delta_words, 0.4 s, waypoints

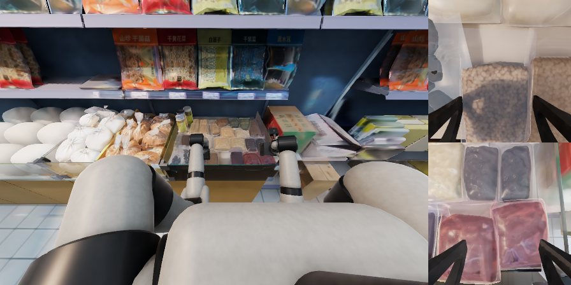R 303 522 447, 1 82 58, 100 0 -1, 75. L -83 611 459, -1 95 32, 100 -1 5, 74. Base. Camera 644, 0 72 70, 100 0 0

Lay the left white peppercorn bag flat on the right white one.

R right 0 tipaway 0 close 1 L left 4 down 11 away 2 ccw 1 open 1 B500500500
